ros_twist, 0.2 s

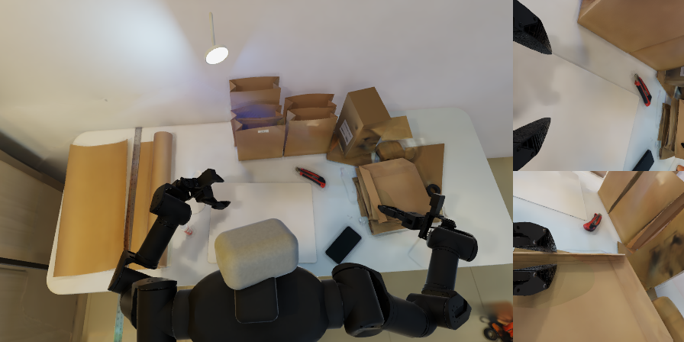R 342 -535 88, 60 52 -61, 11 -81 -58, 17. L 444 102 114, 17 -64 -74, -97 -26 0, 92. Camera 19 -11 1317, 39 -1 -92, -6 -100 -2

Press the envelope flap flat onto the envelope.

right_twist: {linear: {x: -0.001, y: -0.008, z: 0.020}, angular: {x: -0.65, y: -0.11, z: -0.02}}
right_gripper: {position: 0.018}
left_twist: {linear: {x: 0.000, y: 0.000, z: 0.000}, angular: {x: 0.00, y: 0.00, z: 0.00}}
left_gripper: {position: 0.092}
